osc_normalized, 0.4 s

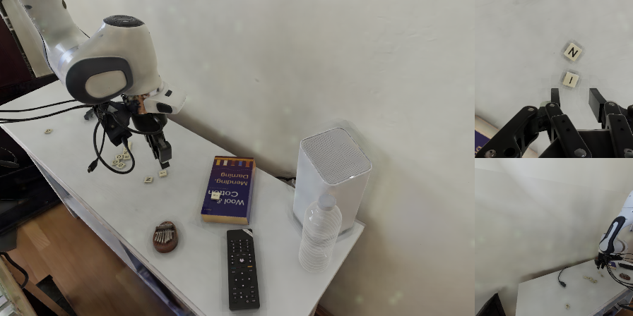R 458 -82 56, -2 2 -100, 27 96 1, 36. Camera 181 -616 595, 52 50 -70, 66 -75 -5

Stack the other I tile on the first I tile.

[-0.001, 0.018, -0.189, 0.000, 0.005, -0.207, 0.13]
